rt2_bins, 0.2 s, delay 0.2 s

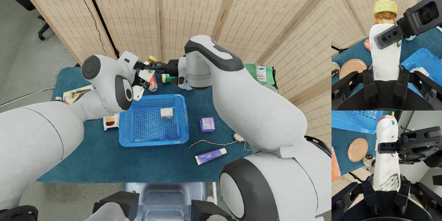R 673 131 257, 11 95 -31, -39 32 86, 57. L 624 160 224, 43 -23 -87, -48 -88 0, 51. Camera 244 1 858, 36 5 -93, 10 -99 -1

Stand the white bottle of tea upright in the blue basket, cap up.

0 127 128 127 128 128 128 202 120 133 145 128 128 128 26
